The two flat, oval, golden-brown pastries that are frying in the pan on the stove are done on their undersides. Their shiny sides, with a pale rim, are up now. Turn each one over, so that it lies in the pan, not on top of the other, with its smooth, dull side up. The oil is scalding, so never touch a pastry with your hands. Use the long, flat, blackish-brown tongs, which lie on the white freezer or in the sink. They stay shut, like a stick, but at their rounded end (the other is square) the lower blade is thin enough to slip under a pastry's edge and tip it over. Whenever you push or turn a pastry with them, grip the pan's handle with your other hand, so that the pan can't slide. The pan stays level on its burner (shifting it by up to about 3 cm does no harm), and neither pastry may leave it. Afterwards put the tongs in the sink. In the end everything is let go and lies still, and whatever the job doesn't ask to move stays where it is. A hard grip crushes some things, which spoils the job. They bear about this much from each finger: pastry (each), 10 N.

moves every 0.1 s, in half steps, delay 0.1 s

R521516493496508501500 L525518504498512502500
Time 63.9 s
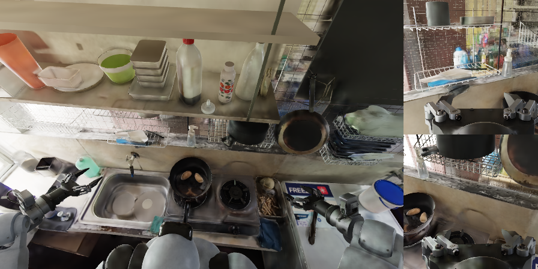C547 R604668334475558577594498533090e559622215 L386669352549527583587497450090e374683209

R542532483490514502500 L548536508499524504500
R538530484490512502500 L542536509498522502500
R538528486490512502500e518512489 L544538509496522503500
R546534482490516502500e522514488 L550542510497526505500
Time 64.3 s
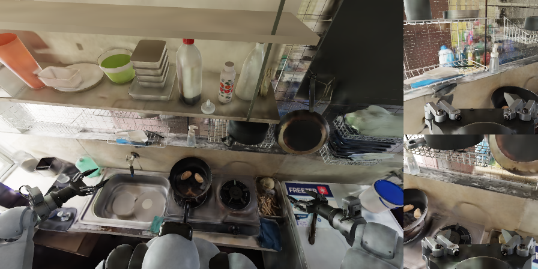C547 R610673332480563575597500525090e559622216 L394674353559529575579499438090e370683212

R535524488494512501500 L542536509496522503500
R538528486492512501500 L540536508496522503500e466522542
R548534482488516502500 L548542508499526504500e462528551
R540530485490514502500 L542532509498522502500
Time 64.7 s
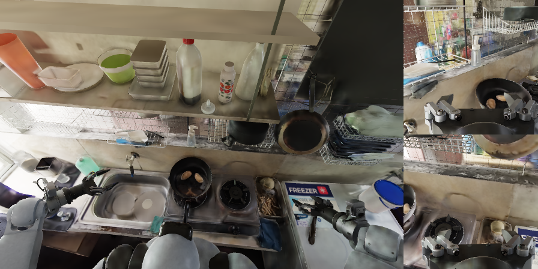C547 R618679329487567573599503516090e562622215 L404682355570532563567500426090e364685220

R538530486492512499500e507498507 L542532507499522504500
R546536482490516500500e510496513 L548538508499526504500
R538530484490512502500 L542536507496522503500e472520551
R538528484490512502500 L540536510496520503500e470526555
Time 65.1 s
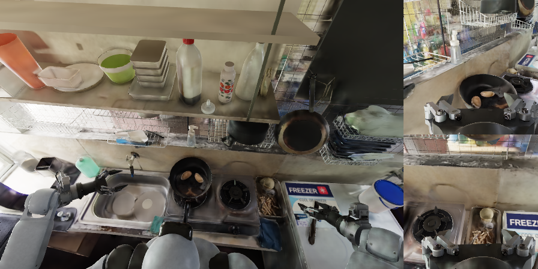C547 R627686325493572569600504506090e563621218 L414690356579535550553500415090e358686230

R546534482490516502500 L548536510499526504500
R538530486492514501500 L542532507499522504500
R538530486490512502500e504482536 L540532510499520504500
R546536482488516502500e505478546 L548538510497526505500
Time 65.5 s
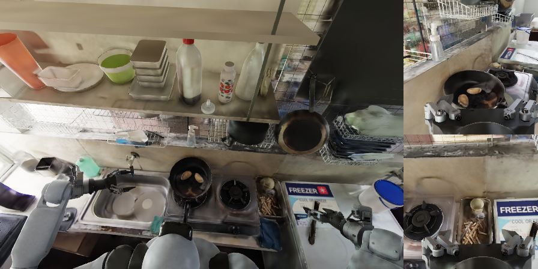C547 R634691322499576565600505496090e565620221 L423696358585538536539501408090e353689241

R540530483490514502500 L542534507496522503500e482516564
R540530481490514502500 L544526507497518507500e486518563
R549536480488516502500 L556520507498522511500
R536530484492512501500e507484543 L547514504499518506500
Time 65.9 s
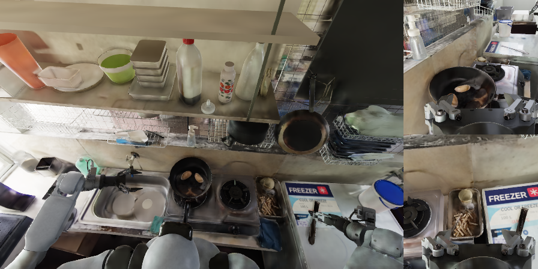C547 R643698319504581559599505486090e566617228 L432703359588543521524500403090e350691254

R538528486492512501500e504482552 L545506505499514508500
R547536478488516500500 L558506505498516514500
R538530484490512502500 L551500502498514511500
R534528484492512501500 L550492498500512512493
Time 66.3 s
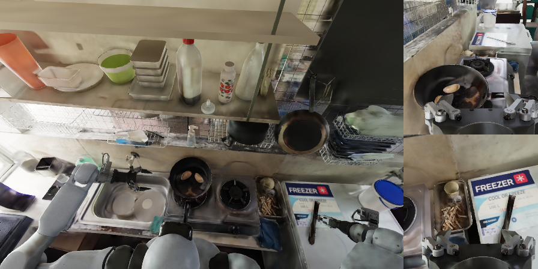C547 R651704316509585553597505476090e569614237 L443705360586549510512499401090e348691269

R544532483490516502500e515490556 L559488501499512518493
R538530484490512502500e512488563 L558484497500512514495
R538530482488512500500 L556478497502510514494
R542530481490514502500 L561474498501508520495
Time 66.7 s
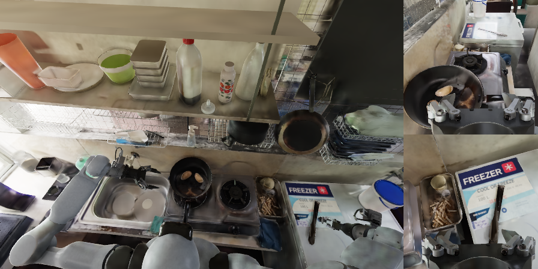C547 R658710313513588546594504467090e572613246 L454703360581558504505499400083e349690283

R540532483490514502500 L564470496501508520500
R540530483492514501500e519500558 L560470496502506522494
R540528483492512501500e517500566 L561470498500504524495e537344530
R539530479488512500500 L559468501500504526500e549340525
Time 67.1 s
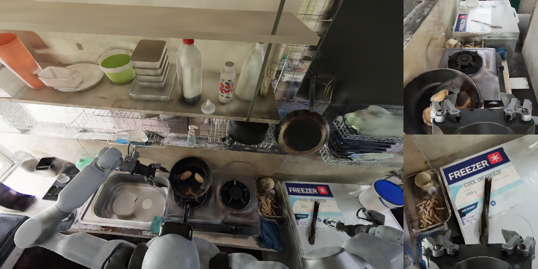C547 R666716310516590540591503458090e576614253 L466698359574567499499499400077e353679294

R524518488492508501500 L531480505503500518500e538390508
R519514493496506501500 L521486507502500512495
R519514493496506501500e509504541 L525488504500502510495
R519516491496506501500e506504550 L528484499500502510500
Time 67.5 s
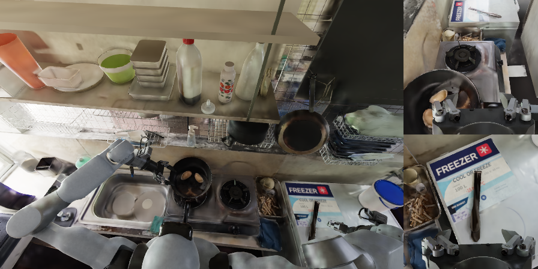C547 R671720308517592535588501453090e579615260 L474694359565576497497499400072e360657298

R516512489494506499500 L522484500501502508500e532440499
R513508492496504499500 L517488503501500506500
R510508496 L513492504501500506500
R510508496498502500500e505504532 L509494503e525458490
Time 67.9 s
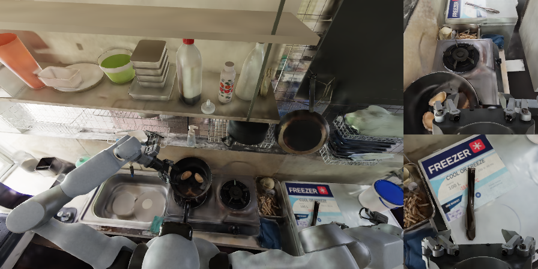C547 R674722306518593531587500450090e580616267 L479692358561579497496499400070e366647299

R510506496e502504538 L511494502501500504500e528452483
R509506492496504501500 L505494505
R508504497 L509494503501500504500
R506504497 L509494503e528462487
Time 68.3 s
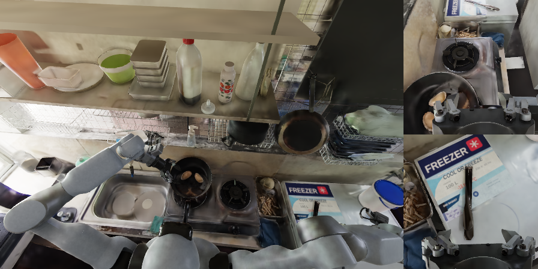C547 R675723306519594530586499448090e581616272 L481691358559581496496499400070e371640297

R504504497e501502518 L506496501e522466486
Re499502518 L497498507
L499498504
hold
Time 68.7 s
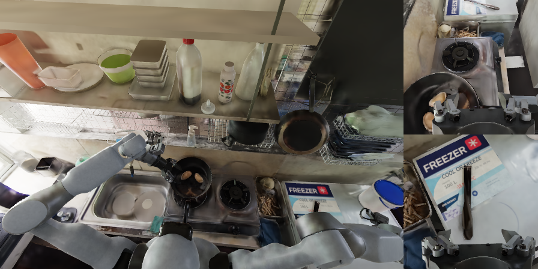C547 R676724305518594529585500448090e582617274 L482691358558581496495499400070e373636296

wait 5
R501528508
R501558516
R495568517
R495568517498500500500
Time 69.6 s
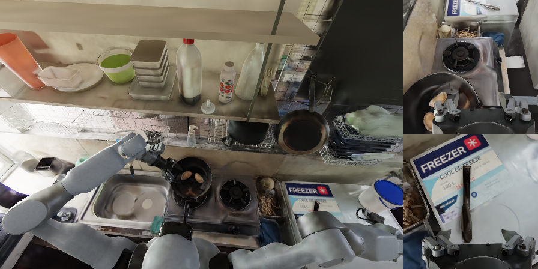C547 R677730307519593530585499448090e584619275 L482690358558581496495499400070e373636296

R497570519
R493568517
R495568517
R497570519500498500500
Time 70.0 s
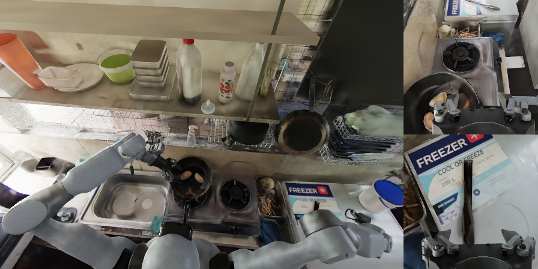C547 R677742311520593529585498448090e589622277 L482690358558581496495499400070e373636296

R495566517
R495566517
R497566519500500498500
R496562515
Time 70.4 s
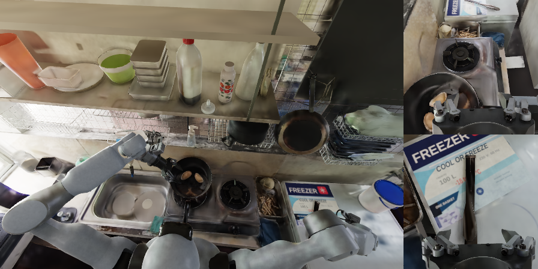C547 R677755315521593529586497448090e594627279 L482690358558581496495499400070e373636296

R493538509
R495532507
R497532509
R497534507
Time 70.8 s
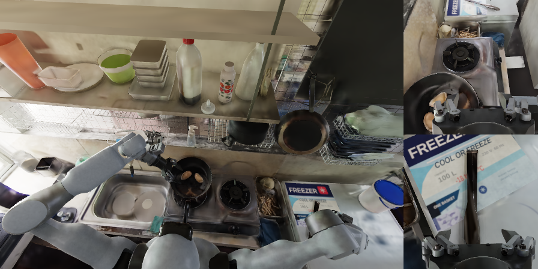C547 R677763317521593529586497449090e598631280 L482690358558581496495499400070e373636296

R499526506
R501520506
R499518506500498500500
R499516504
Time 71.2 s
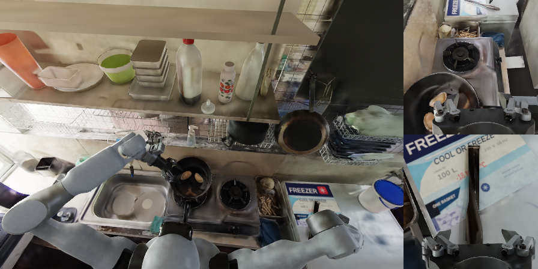C547 R677768318521593529586497449090e601633281 L482690358558581496495499400070e373636296

R500514502
R500514502
R501514504
R498512502
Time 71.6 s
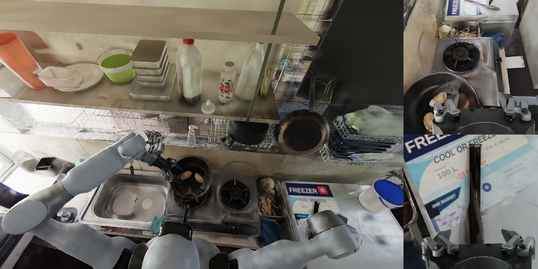C547 R677770318521593529586497449090e602635281 L482690358558581496495499400070e373636296

R500506502
hold
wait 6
R503516504
R506530509
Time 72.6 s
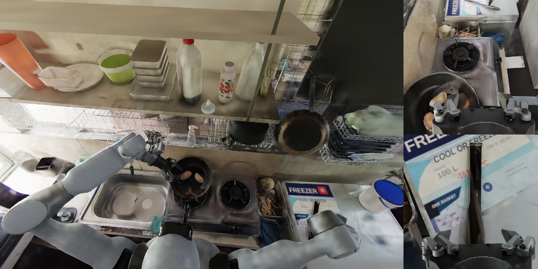C547 R677772319521593529586497449090e603636281 L482690358558581496495499400070e373636296

R504532510
R506522509
R505518507
R505514507
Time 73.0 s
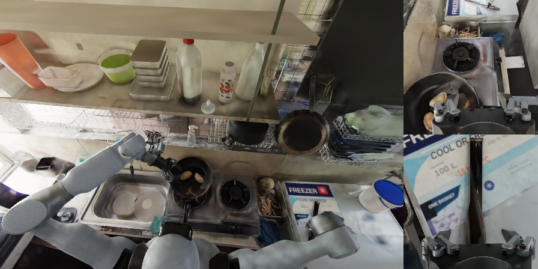C547 R678777320521593529586497449090e606639282 L482690358558581496495499400070e373636296

R503510506
R503508506
R503510504
R503510504
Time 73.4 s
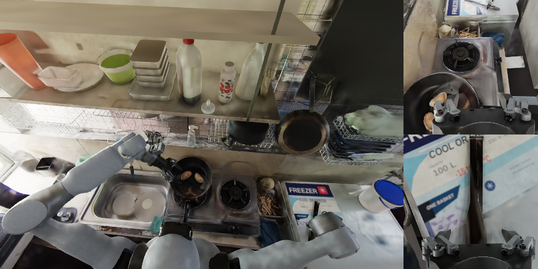C547 R678780321521593529586497449090e607641282 L482690358558581496495499400070e373636296

R503510504
R503506504
R503502504500500498460
R502500502500500498460
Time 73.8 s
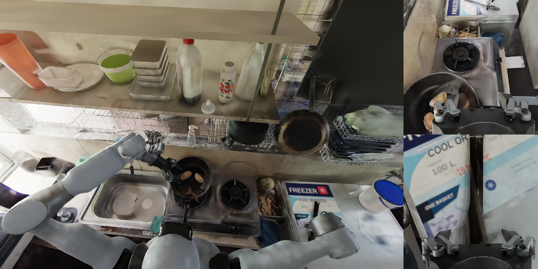C547 R679781322521593529586497449085e608643282 L482690358558581496495499400070e373636296

R498500502500500500460
R497504496500500500460
R497500494498500500460
R495500495498500502464
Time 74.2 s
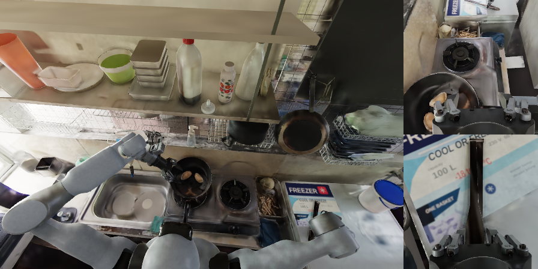C547 R679780323522593530586496449037e608642283 L482690358558581496495499400070e373636296

R495502495498500502464
R497502496500500500464
hold
R497502496
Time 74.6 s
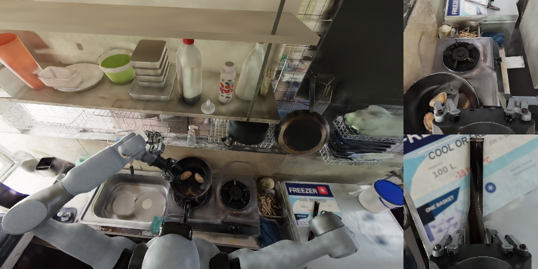C547 R679780322521593529586496449037e608642283 L482690358558581496495499400070e373636296

R497502496
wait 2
R498470498
R500440498
R505432507 Le519472483
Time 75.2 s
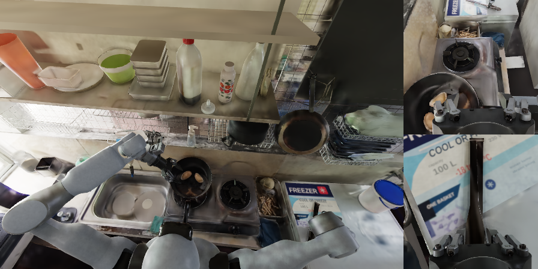C547 R678778321521594528586497449037e606640282 L482690358558581496495499400070e374635295

R496432511504496499490 Le526464475
R479432509502490502490 L494502503
R485444508502492500490
R472456513504486499490 Le527468479
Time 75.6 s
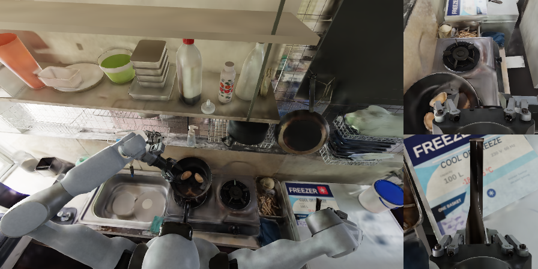C547 R676765322519593530588497452037e600632282 L482690359558581497496499400070e376632293

R449462512506478501490 Le534458472
R452462516506480501490 L496500503
R450466514505480503490
R442464516507474503490 Le527472481
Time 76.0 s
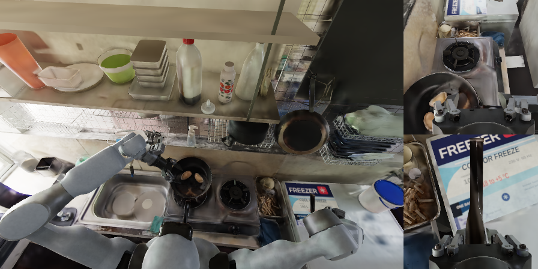C547 R667758323514593534593500464037e594627279 L482690359558581496495499400070e379628290

R444466517506476501490 Le531468479
R442468516507478503490
R436464516507474503490
R444466515506476501490
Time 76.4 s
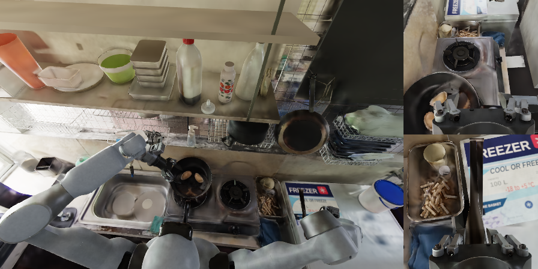C547 R654753326505592539598503481037e589622277 L482691359558581497496499400070e382625288

R444466515507476503490 Le526476484
R438464516507474503490 Le528474483
R444464515506476501490
R442466516507476503490e477484473
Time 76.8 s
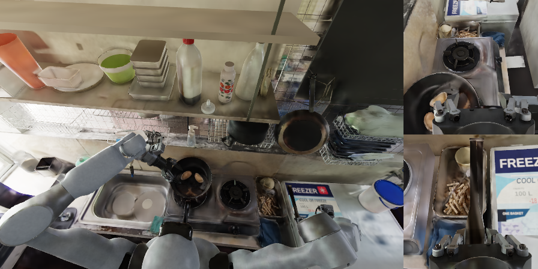C547 R642746328496590542600505499037e584618273 L482690359558581497495499400070e385622286

R436466518507474503490e479486471
R442466519506476501490
R440468518506476501490 Le519484491
R434468517507474503490 Le519484491
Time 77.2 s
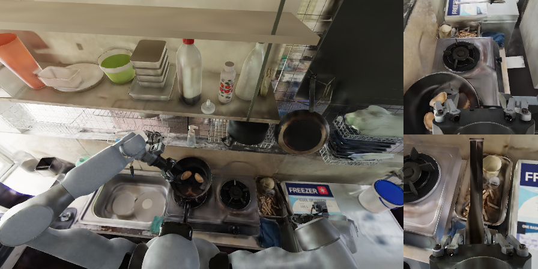C547 R630741330487589544598507516037e579615269 L482690359559581496495499400070e385622286

R436470518507474503490
R438472518507476503490
R434474519507476503490
R434474519504476501490
